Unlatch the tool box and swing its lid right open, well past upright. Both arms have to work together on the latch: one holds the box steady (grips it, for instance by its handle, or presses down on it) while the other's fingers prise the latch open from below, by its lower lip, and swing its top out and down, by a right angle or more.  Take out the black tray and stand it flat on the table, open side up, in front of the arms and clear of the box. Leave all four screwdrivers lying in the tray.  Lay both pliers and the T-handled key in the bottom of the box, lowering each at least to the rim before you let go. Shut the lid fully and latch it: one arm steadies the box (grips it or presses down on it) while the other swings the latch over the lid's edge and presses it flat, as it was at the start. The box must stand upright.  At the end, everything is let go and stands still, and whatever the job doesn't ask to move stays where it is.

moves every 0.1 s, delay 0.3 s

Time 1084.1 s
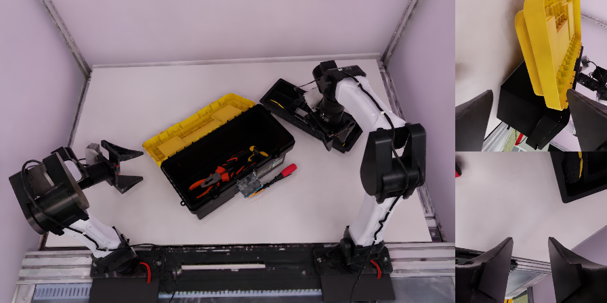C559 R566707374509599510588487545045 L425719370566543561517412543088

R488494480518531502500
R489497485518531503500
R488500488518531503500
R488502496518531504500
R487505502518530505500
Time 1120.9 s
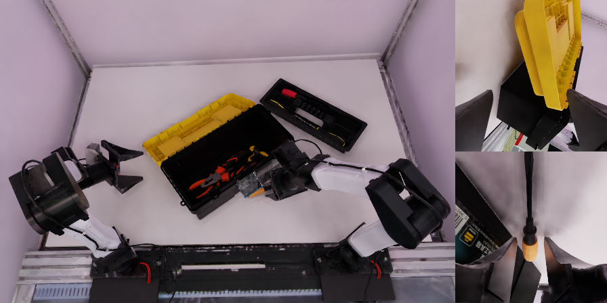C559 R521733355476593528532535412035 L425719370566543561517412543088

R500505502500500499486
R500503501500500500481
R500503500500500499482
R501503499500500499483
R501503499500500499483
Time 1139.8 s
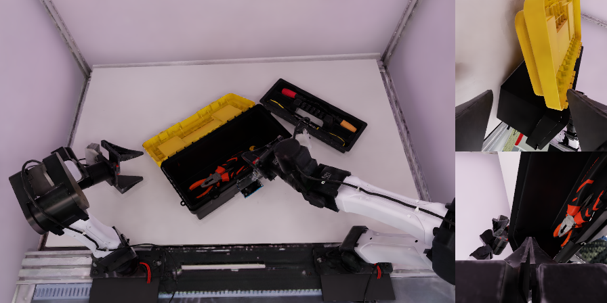C559 R504691359449542575543588479000 L425719370566543561517412543088

R496498496501505514500
R497498495501505514500
R496497495501505514500
R497498495501505514500
R498497499501504511500
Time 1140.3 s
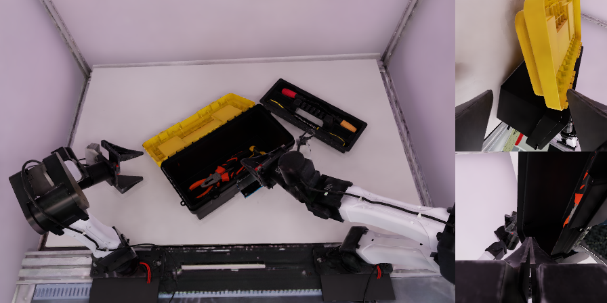C559 R503691356446537576529593476000 L425719370566543561517412543088

R499496501502504508500
R499495503502504506500
R499496503502503505500
R499498503502503504500
R499499502502503504500
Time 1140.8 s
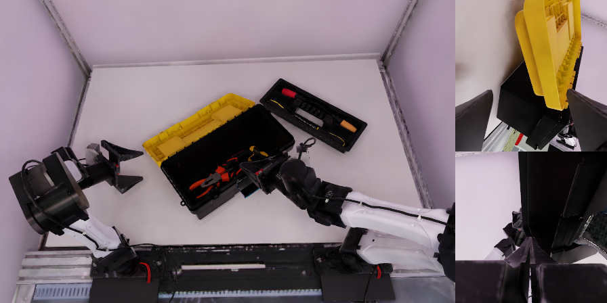C559 R503691354444534576522594475000 L425719370566543561517412543088

R499499502502503504500
R499499502502503504500
R499499502502503504500
R499500502502502503500
R499500502502502503500
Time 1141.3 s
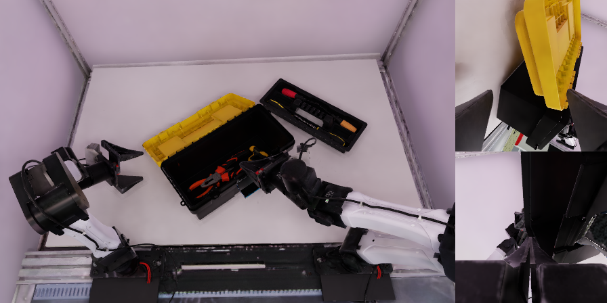C559 R503690354444533576521594475000 L425719370566543561517412543088

R500500502502502503500
R499500502502502503500
R499500502502502503500
R499500502502502503500
R499500502502502503500
R499500502502502503500
R500500502502502503500
R499500502501502502500
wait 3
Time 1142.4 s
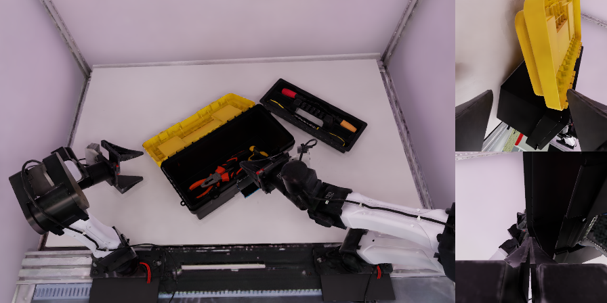C559 R503690355445531577519595476000 L425719370566543561517412543088

hold
hold
hold
hold
hold
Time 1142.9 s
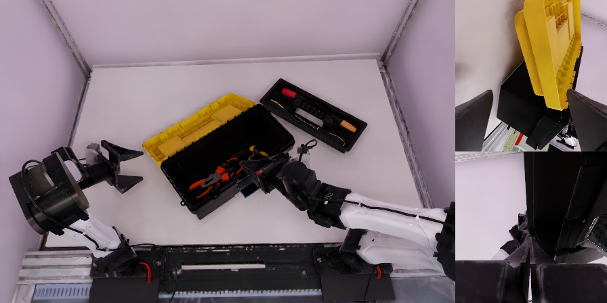C559 R503691355445531578519595476000 L425719370566543561517412543088

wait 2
R499508501
R497516503
R498522504 L505502504
R499524503 L510504509
R500515502 L518504515
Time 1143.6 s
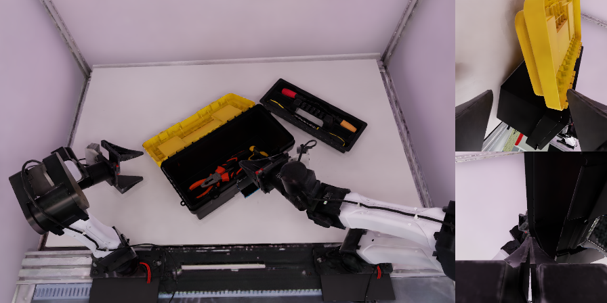C559 R502693355445531578519595476000 L425719370566543561517412543088

R499508502502500503500 L524505518
R499505502502500503500 L525504520
R501507501 L520503522499496501500
R502508501 L515502521499495501500
R503508500 L508503516499495501500
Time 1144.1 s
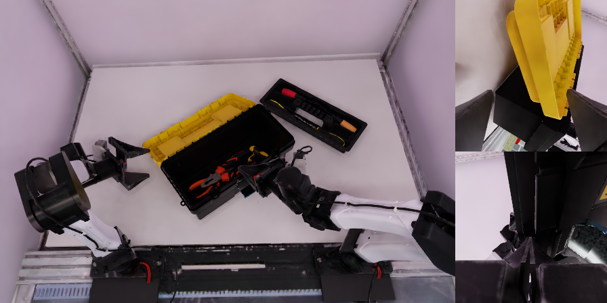C559 R501699356445530578518595476000 L432720373569542559518411543088

R503509500 L506504514499495501500
R504510500499500497500 L506505511499496501500
R504511500499500497500 L507506510499497501500
R504511500498500497500 L507506509499497501500
R504512500498500497500 L506506509499497502500
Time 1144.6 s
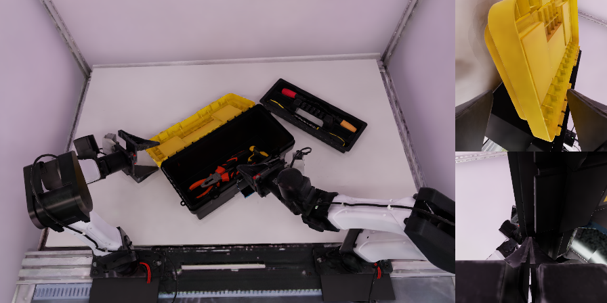C559 R501699356444527578515596477000 L437719379567542561517411543088

R504513499498500496500 L507506508499497502500
R504513499498500496500 L507506508499498502500
R504513499498500496500 L504506506
R505513499498500496500 L501506505499497501500
R505513499498500496500 L499505504499497501500
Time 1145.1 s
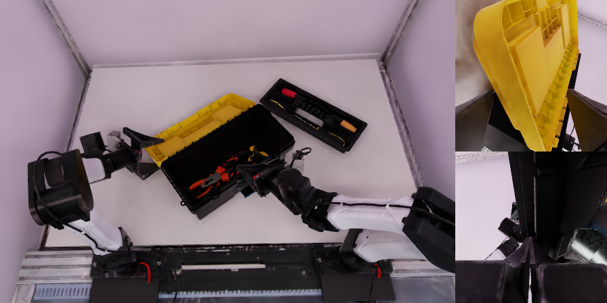C559 R501699356444527579515596478000 L440719381567543561517411543088

R505513499498500496500 L499504504
R505513499498500496500 L500505503
R505513499498500496500 L500505503
R505513499498500496500 L500505502
R505513499498500496500 L500505502
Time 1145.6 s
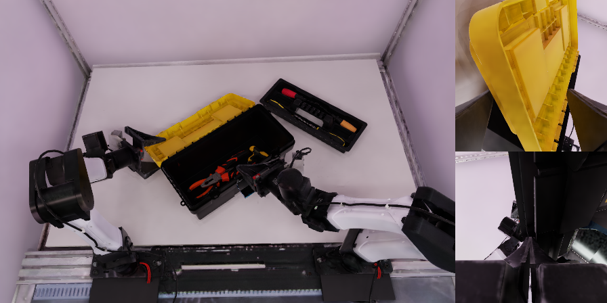C559 R501699356444526579515596478000 L440719381567543561517412544088

R504513499498500496500 L500505502
R504513499498500496500 L500505502
R505513499498500496500 L500505502
R505513499498500495500 L500505502
R505513499498500495500 L500504501
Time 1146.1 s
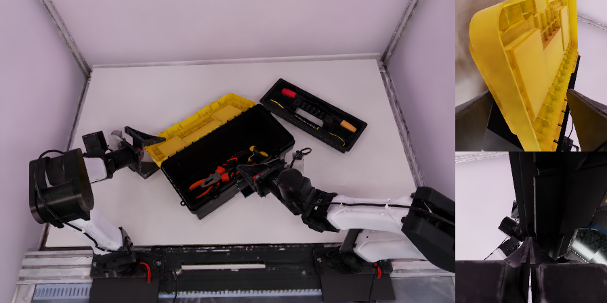C559 R501698356444526579514597478000 L440719382566543561517412544088

R505513499497500495500 L500502500
R505513499497500495500 L500501500
R505514499497500495500
R505513499497500495500
R505513499497500495500
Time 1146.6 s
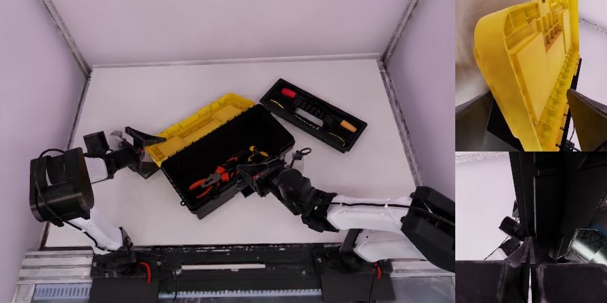C559 R501698356444526579514597478000 L440720382565544562517412545088

R505513499497500495500
R505513499497500495500
R505513499497500495500
R504513499498500495500
R503513498498499495500
R503513497498499496500
R503513497498499496500
R503516497498499496500
R503520497498499496500
R503523497498499496500 L497497504503500499500
R503527497497499495500 L494495509506500498500
R504527497497499494500 L492492512509500497500
R504527496496499493500 L491489514511500496500
R505527496495499492500 L490484514512501495500
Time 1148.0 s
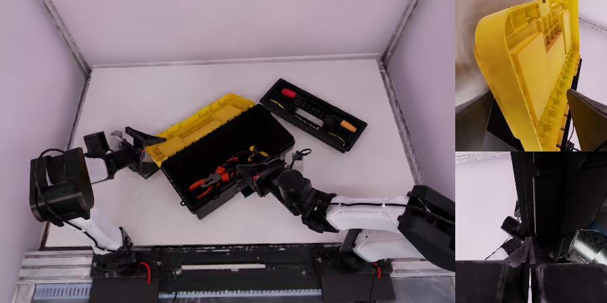C559 R500698357443523579511597480000 L440721383565543562517411543088

R505528496495499491500 L490481514512501495500
R506528496495499491500 L490480513512501496500
R506528496495499491500 L490477515513500497500
R506528496495499491500 L489475516514500498500
R506528495495499491500 L489474517514501498500
